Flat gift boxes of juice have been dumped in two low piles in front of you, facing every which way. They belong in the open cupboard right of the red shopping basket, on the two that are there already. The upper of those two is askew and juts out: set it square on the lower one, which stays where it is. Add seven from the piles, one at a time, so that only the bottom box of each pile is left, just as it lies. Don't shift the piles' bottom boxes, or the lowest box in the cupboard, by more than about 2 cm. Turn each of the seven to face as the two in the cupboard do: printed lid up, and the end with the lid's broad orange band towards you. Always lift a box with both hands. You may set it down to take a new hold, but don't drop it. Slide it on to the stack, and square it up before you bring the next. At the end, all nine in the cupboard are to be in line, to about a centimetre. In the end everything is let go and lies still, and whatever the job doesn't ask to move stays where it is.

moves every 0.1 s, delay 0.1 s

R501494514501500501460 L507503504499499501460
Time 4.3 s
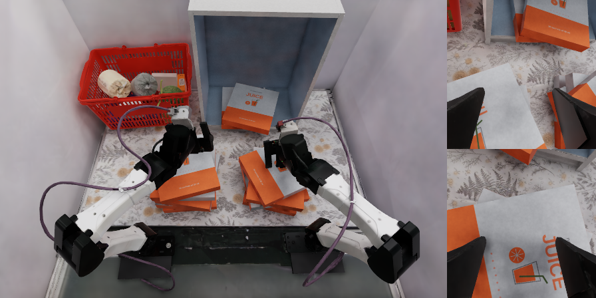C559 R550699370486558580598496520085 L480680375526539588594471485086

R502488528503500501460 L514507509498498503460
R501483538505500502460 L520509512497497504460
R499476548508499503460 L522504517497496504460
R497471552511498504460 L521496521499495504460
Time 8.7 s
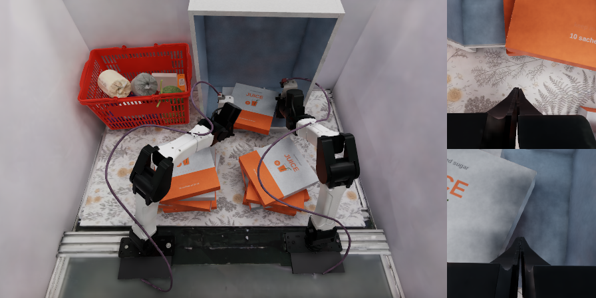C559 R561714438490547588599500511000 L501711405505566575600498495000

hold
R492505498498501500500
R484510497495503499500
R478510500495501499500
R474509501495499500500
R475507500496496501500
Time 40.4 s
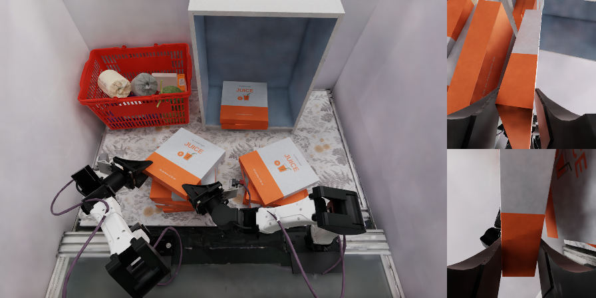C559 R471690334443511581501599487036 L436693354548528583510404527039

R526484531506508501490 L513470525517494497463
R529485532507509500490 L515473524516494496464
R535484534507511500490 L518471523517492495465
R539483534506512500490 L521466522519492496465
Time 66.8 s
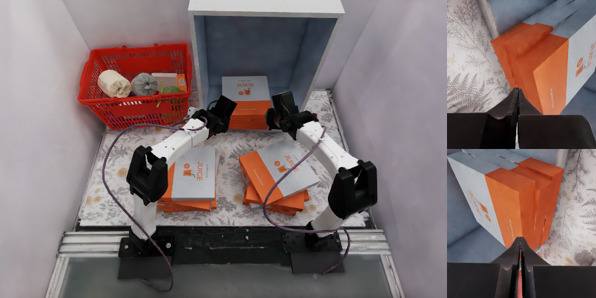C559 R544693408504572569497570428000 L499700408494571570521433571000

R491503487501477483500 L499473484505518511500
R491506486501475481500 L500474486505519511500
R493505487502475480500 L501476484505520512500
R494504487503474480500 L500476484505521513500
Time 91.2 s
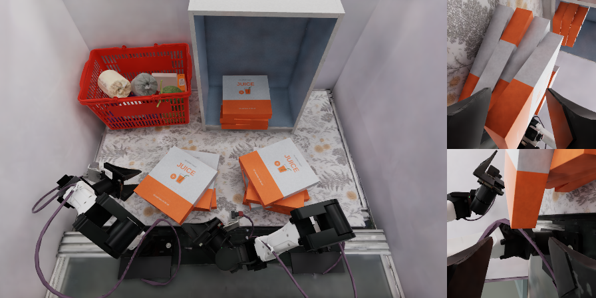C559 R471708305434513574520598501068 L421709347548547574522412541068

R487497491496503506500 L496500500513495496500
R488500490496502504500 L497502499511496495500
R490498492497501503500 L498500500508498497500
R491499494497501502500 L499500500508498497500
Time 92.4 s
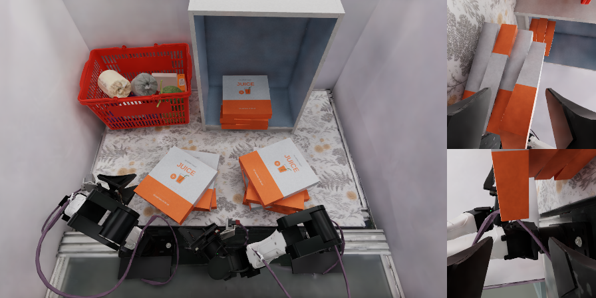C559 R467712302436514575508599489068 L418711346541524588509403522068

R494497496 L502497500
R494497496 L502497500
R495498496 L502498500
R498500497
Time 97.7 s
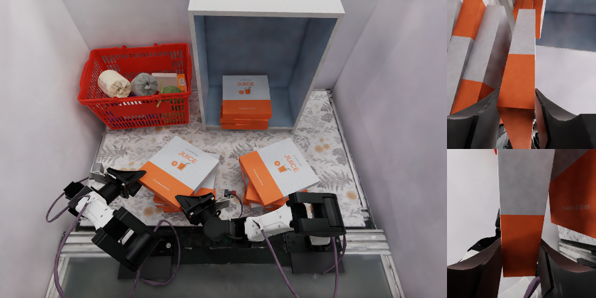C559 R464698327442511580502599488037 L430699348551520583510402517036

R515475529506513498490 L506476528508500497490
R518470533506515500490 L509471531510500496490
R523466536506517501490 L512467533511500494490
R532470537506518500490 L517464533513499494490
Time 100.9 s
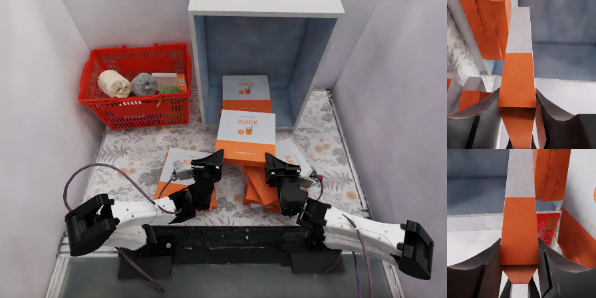C559 R539687359495508600501600492035 L497688362509509599500400509036

R516498505501503500490 L509491498502495498490
R516498505501503501490 L509493498502496499490
R514498504501503501490 L506493498502497499490
R511499502501503501490 L504493498502497499490
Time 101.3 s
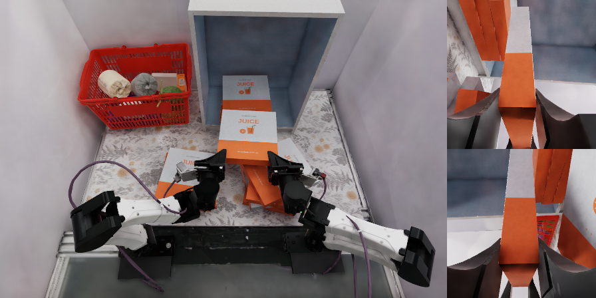C559 R541687361495509599502600491035 L499687362506509599499400509036

R509499501501504501490 L502493498
R509499501502504501490 L502493498
R509499502502504501490 L502493499
R509498502502504501490 L502493499
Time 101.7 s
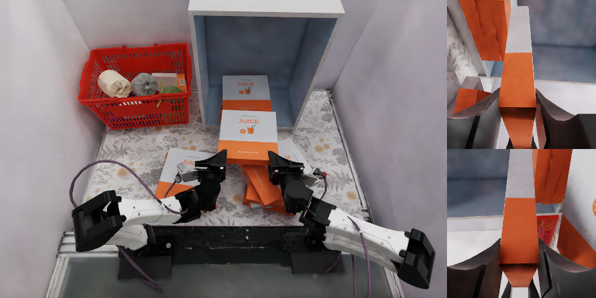C559 R542687361494509599502600491035 L499687361506508599499400509036

R509498502502504501490 L502492499
R508498501501504501490 L501492500
R506498501501503501490 L500493500
R505498501501503501490 L499494501
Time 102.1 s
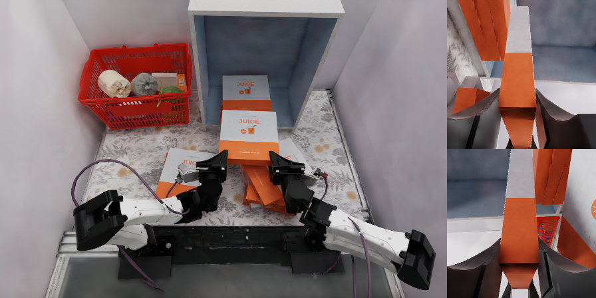C559 R543687361495508600501600492035 L500687361505508600500400508036

R505499502501503500490 L499495501
R505500501 L499496501
R504500501 L499497501
R504500501 L499497500
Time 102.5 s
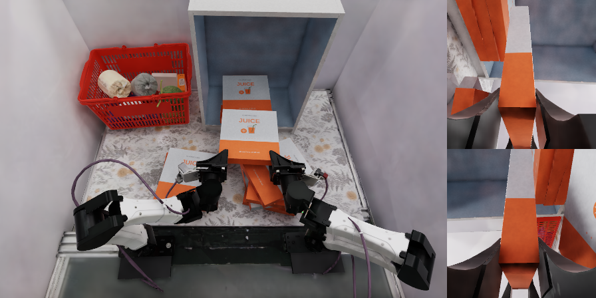C559 R543687361495507600501600493035 L500686361505507600500400507036

R504501501 L499498500
R504501501 L499498500
R504501501 L499498501
R503501501 L498498501
R503501501 L498498501
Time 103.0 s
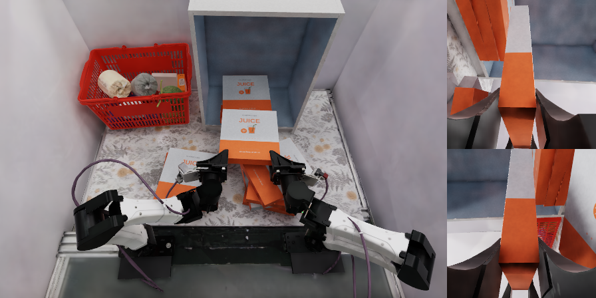C559 R543686361496507600501600493035 L500686361505507600500400507036

R503501501 L498498501
R502501501 L498498501
R502501501 L498498501
R502501501 L498498501
R502501500
R502501500
R502501500
hold
R500493513501500502490 L499496512
R498486526503499503490 L500493524502500499490
R496478537504498505490 L500490535
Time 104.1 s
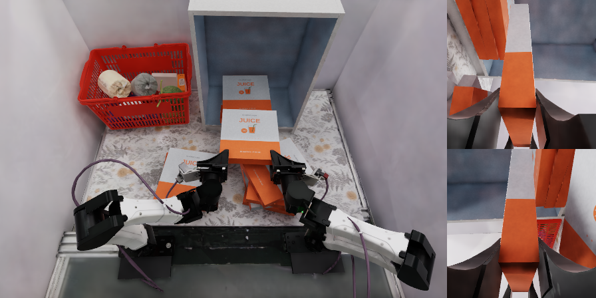C559 R544686363497507600500600493035 L501686362506507600500400507036

R494475544505497505490 L499490542503499499490
R493473546506495505490 L498488543504498499490
R493475546507493504490 L498488543504498499490
R492479546507493504490 L497491545504498499490
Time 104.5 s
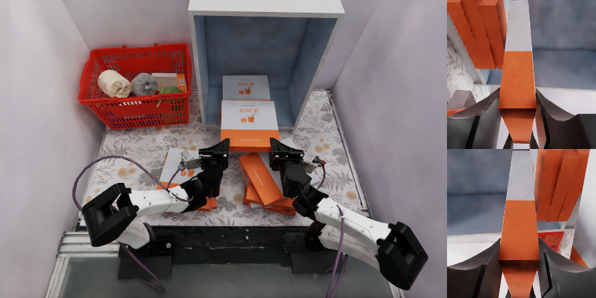C559 R545687376500508600500600492035 L502686374505508600501400508036

R491480546507492503490 L496493546504498499490
R490480543507493503490 L495493544504498498490
R490481543507492503490 L495494545504499498490
R490482544507493503490 L495493546505499499490
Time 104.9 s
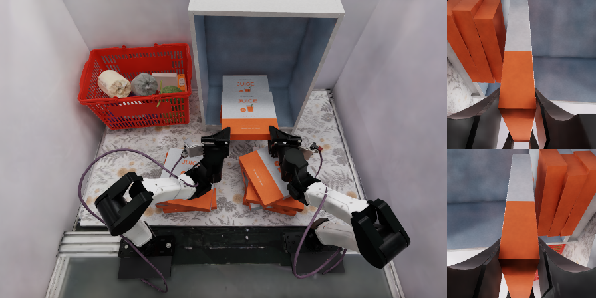C559 R545689391500509600499600491035 L502687388504508600501400508036

R490482542507492503490 L495493544505499499490
R490484540507492502490 L494494542505499499490
R490484535507492502490 L494494537505499499490
R489484532507492502490 L494494534505499499490
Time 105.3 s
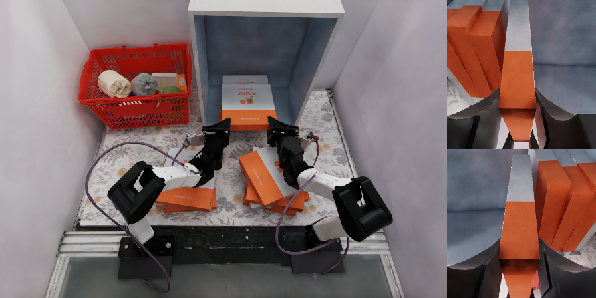C559 R545691402500509600499600491035 L502690399504508600502400508036

R489482524507492502490 L494493526505499499490
R490485518506492502490 L494494520504499498490
R490487513505492501490 L494495516504499498490
R490489511504492501490 L494495516503498498490
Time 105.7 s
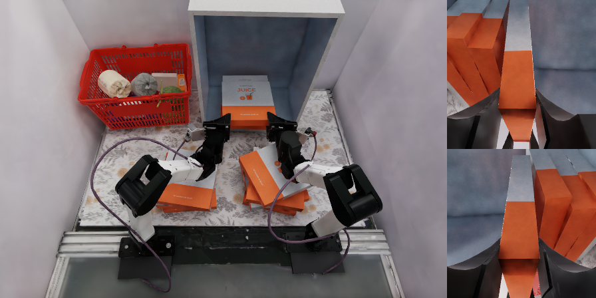C559 R546693408500509600499600491035 L503692405504508600502400508036

R490491511503492501490 L493497515502498499490
R490493510503491501490 L493498515502498499490
R489495509502491501490 L492500514
R489498509501491501490 L492501515501497499490
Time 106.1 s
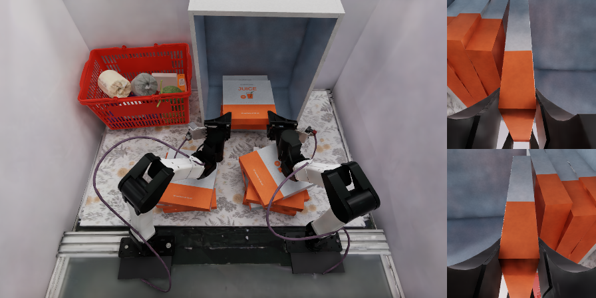C559 R547693410501508600499600492035 L503692407504508600501400508036

R488500509500491500490 L491503515500497499490
R487500508500491500490 L490502514500497499490
R486499506500490501490 L489502512
R486499504499490501490 L489501510
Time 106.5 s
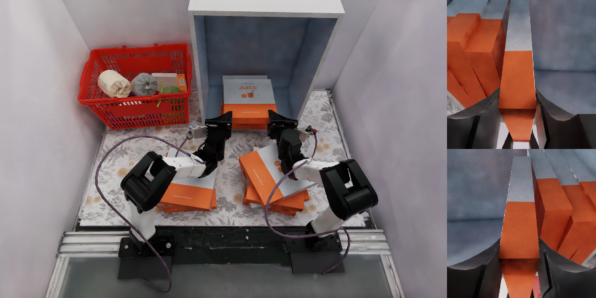C559 R547694411502507600499600493035 L504692408504508600501400508036

R486499504499490501490 L489501510
R486499504499490501490 L489501510
R486499504499490501490 L489501510
R486499503499490501490 L489501509
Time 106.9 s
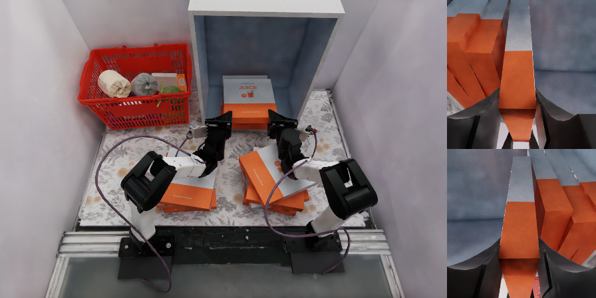C559 R547694412501507600499600493035 L504692409504508600501400508036

R486499500499491501490 L490501506
R487499498500491501490 L490501505
R488500497500492501490 L491501504
R489500497500493501490 L492501503500497500490
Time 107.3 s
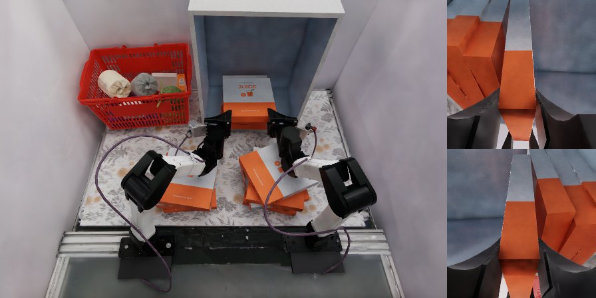C559 R547693413499508600500600492035 L503693410505508600500400508036

R489500497500494501490 L493501503500497500490
R490500497500495501490 L493501502500497500490
R491500497500496500490 L493501502500497500490
R492500497500497500490 L494501501
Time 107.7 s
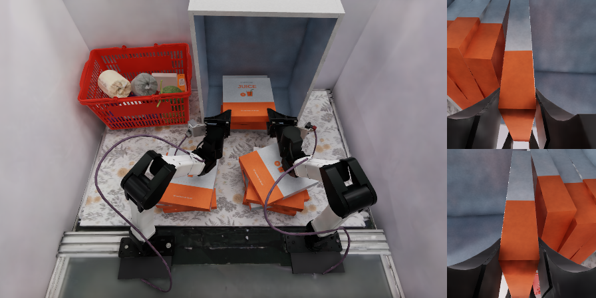C559 R546693413496508600500600492035 L503693410505508600500400508036

R493500497 L495501501
R494500498 L496501500
R495500498 L497501500
R496500498 L497501500
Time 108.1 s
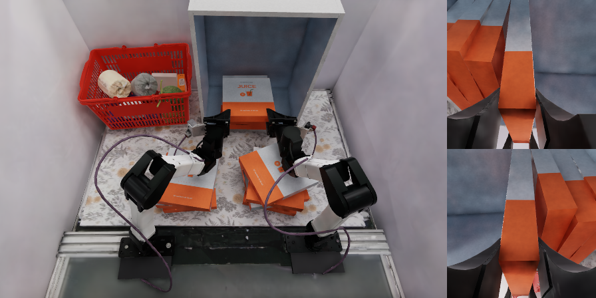C559 R545693413495508600500600492035 L502693410504508600500400508036

R497500498 L498501500
hold
hold
hold
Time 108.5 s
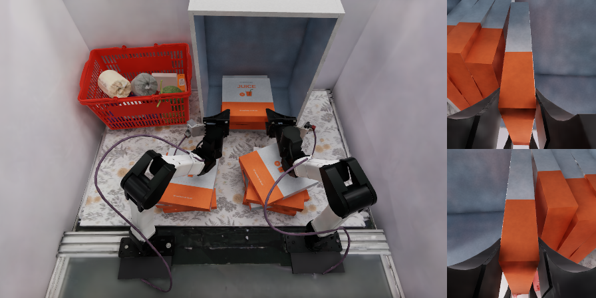C559 R545693413494508600500600492035 L502693411503508600500400508036

hold
hold
hold
L502500499
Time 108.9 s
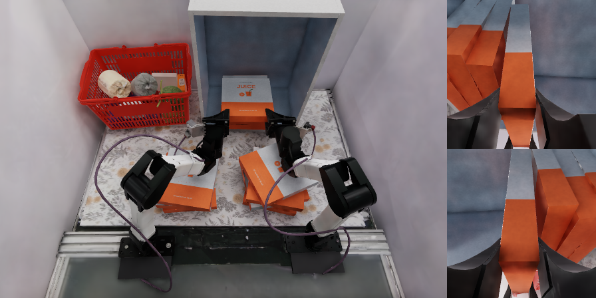C559 R544693413494508599500600492035 L501693411501508600500400508036

L502500498
L503500498
L503500498
R501500500500500500540 L503500498500502500540
R501500500500500500540 L503500499500501500540
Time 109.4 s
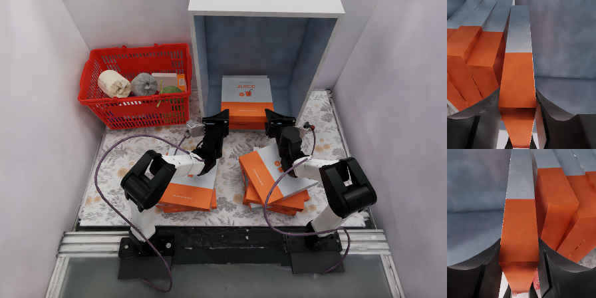C559 R544693413494508599500600492035 L501693411500508600500400508037

R501500500500500500540 L503500498500502500540
R500500500500500500515 L519503493499508502514
R499500499500499500511 L529504489499513503510
R499500499500499499507 L529504489499513503506
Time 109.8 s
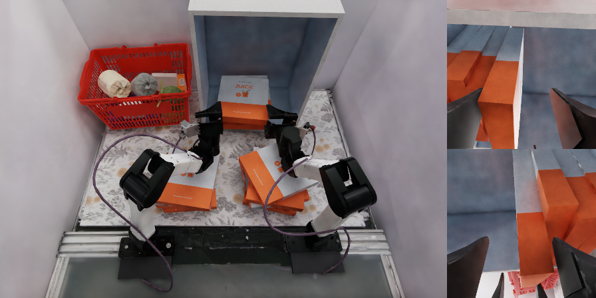C559 R545693413495508600499600492081 L494691414490506599497400506082

L525507491498511503500
L519507494498509503500
L512507497498507503500
R500501499494502500500 L505511499496505504500
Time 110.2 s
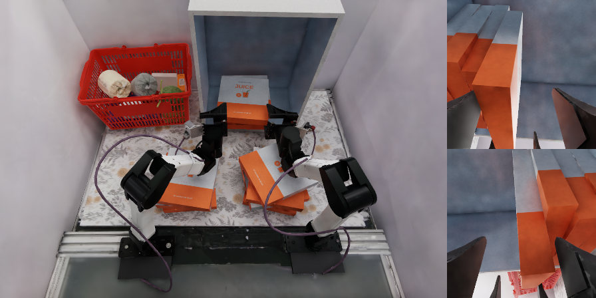C559 R545694413495508600499600492084 L500691411498506600497400506085

R501501498488505501500 L501515501495503504500
R500502499482506501500 L498519501494502505500
R500498503480507501500 L496522501493501505500
R497504504478507500500 L495523502493500505500
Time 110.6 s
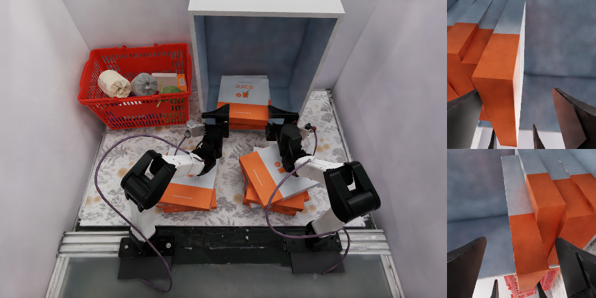C559 R546695412498518598498598482084 L502692411503507600498400507085

R498513503476507499500 L493521504493499504500
R500520502476506498500 L492518505494499503500
R501520501478506498500 L491518505494499503500
R500520501480505498500 L491517505495498502500
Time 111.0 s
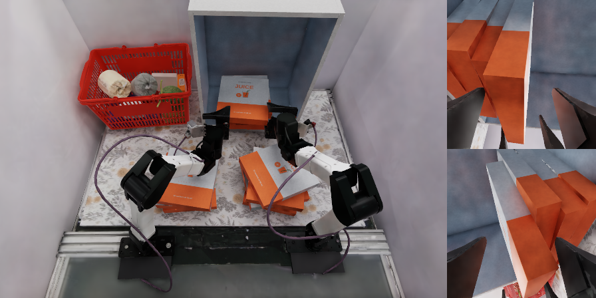C559 R546696414503538592497592462084 L502695410505510599501401510085

R500518501485505498500 L492515505495498502500
R499516503486504499500 L493512505497498500500
R499510505487503499500 L493509506498498499500
R498503509487502500500 L493505507499498498500
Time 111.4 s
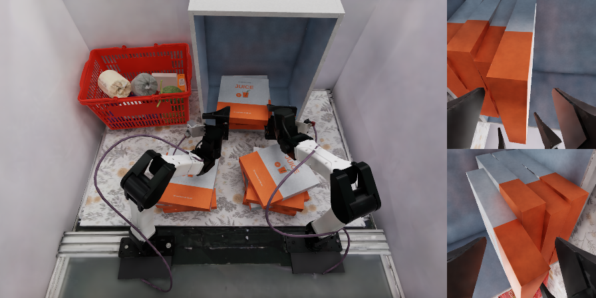C559 R546699414506550586497586450084 L502696411506511599501401511085

R498500508490502501500 L493505507499498498500
R499504504493501501500 L493504506499497498500
R499508501494501500500 L493503506499497498500
R499506502496501500500 L493504506499497498500
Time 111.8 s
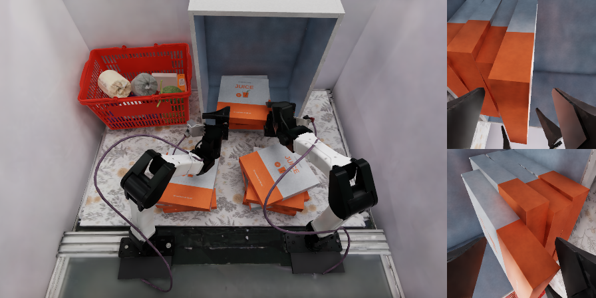C559 R545698415506555583496584445084 L502696411506511599501401511085

R499504503 L493504506499497498500
R498502504 L493504506499497498500
R498501504 L494503505500497498500
R499499503 L496501504
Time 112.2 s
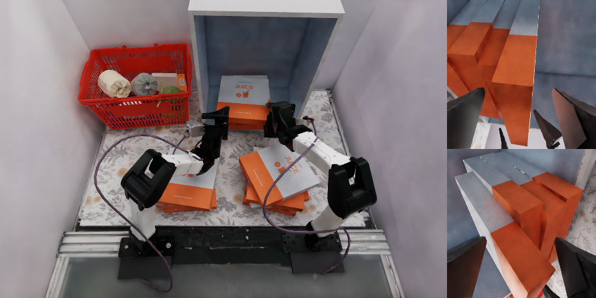C559 R545700415507557582496582443084 L501697412505512599501401512085

R499498501 L498498502
L499496501
L499495501
L499496501
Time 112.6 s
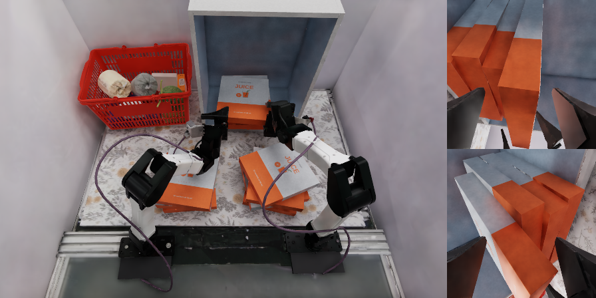C559 R545700415507558581496582442084 L501698412505513599500401513085

L499496501
L499497501
L499498501
L500498500
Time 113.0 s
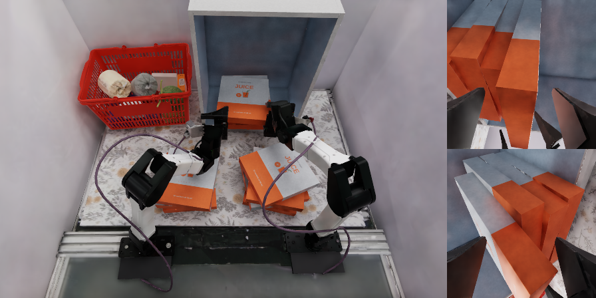C559 R545700415507558581496582442084 L500697412505512599499401512085

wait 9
R501499488 L499496485501500499500
R502498477500501498500 L498493474502499499500
R503498473 L497493469502499498500
R503496468 L497492466
R503496469 L497492470502499498500
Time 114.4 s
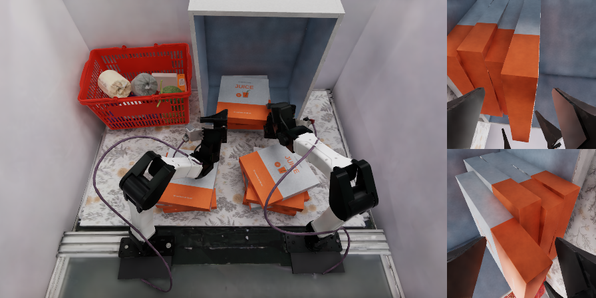C559 R545698412508557582496582443084 L500697407503511599499401511085

R504501471 L495496473
R505505475498501497500 L495499478
R505507478497501498500 L497501484
R505507480497500498500 L497502489499500500500
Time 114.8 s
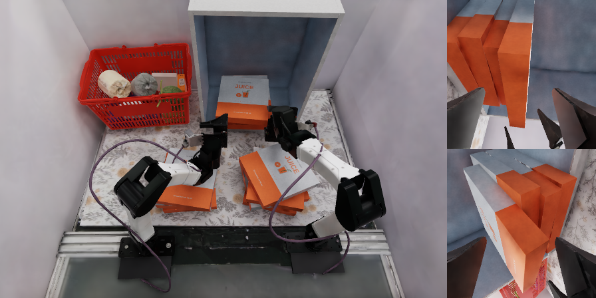C559 R545695407508556583495583445084 L500695401503509600498400509085

R504506480497500499500 L498503491
R504505480 L499504491498501500500
R503505480 L500505490497502501500
R502506480498499499500 L501505490497502501500
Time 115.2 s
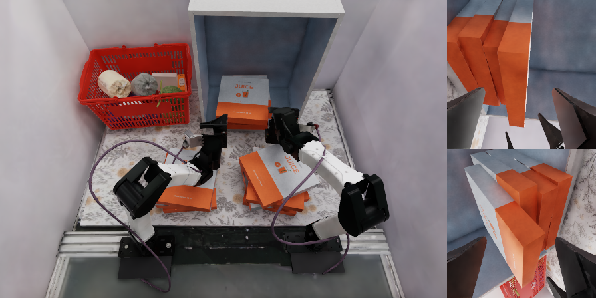C559 R546693404507556583495583445084 L500695401502509600498400509085

R502508483 L500506490497502501500
R503510485 L500507491496502501500
R502510488497500499500 L500508491496502501500
R502511489497500499500 L500508491496502502500
